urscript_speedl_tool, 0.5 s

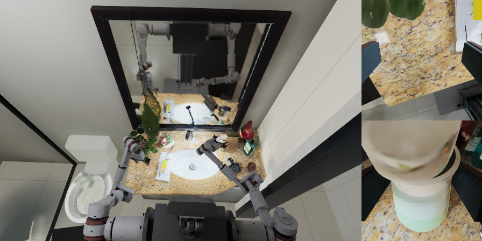R 322 1272 708, 63 54 56, 67 -1 -74, 57. L -252 1274 521, 13 99 -4, 95 -14 -29, 77. Camera 1395, 0 82 57, 100 -1 0

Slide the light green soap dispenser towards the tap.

speedl(in_tool([-0.001, 0.003, 0.001, 0.00, 0.00, -0.01]), a=5) # right
rq_move(98) # right
speedl(in_tool([0.000, 0.000, 0.000, 0.00, 0.00, 0.00]), a=5) # left
rq_move(0) # left
